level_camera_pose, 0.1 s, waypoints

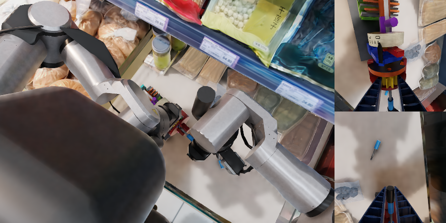R 97 751 152, -2 100 0, -71 -2 -70, 16. L 20 752 228, 31 90 32, 64 -44 62, 27. Camera 886, 0 94 33, 100 0 0
R524688288498600500429498430016 L505688307531590532564456562027

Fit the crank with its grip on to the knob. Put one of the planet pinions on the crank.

R523687289498600500429498430000 L505688307531590532564456562000
